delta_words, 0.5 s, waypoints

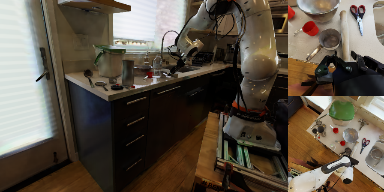R 247 246 1224, -51 81 30, 55 3 83, 59. Camera 270, 2 35 94, 100 -6 0

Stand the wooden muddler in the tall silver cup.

R right 5 down 6 away 7 tipaway 1 tipright 1 open 1
